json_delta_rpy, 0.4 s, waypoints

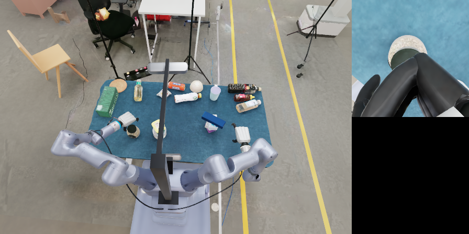R 318 -411 168, 40 42 -81, 88 8 47, 94, tips -24 76 135, -35 157 140, -32 79 89, -45 82 71, -59 81 57. L 386 281 141, 1 0 -100, 71 -70 0, 94, tips -1 75 138, 12 157 144, 18 81 91, 33 83 75, 50 82 65. Camera -190 -37 1274, 50 0 -87, 0 -100 0

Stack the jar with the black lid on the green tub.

{"right": {"position": {"x": -0.1, "y": 0.0, "z": -0.1}, "rotation": {"roll": -0.1, "pitch": 0.0, "yaw": 0.0}, "grip": 0.99, "thumb": {"thumb_x": 0.0, "thumb_y": 0.2, "thumb_z": -0.1}, "index": {"index_x": 0.0, "index_y": -0.1, "index_z": 0.0}}, "left": {"position": {"x": -0.8, "y": 6.8, "z": -45.7}, "rotation": {"roll": 0.0, "pitch": 0.3, "yaw": 0.2}, "grip": 1.00, "thumb": {"thumb_x": 0.0, "thumb_y": 0.3, "thumb_z": -0.2}, "index": {"index_x": 0.0, "index_y": -0.4, "index_z": 0.1}}}
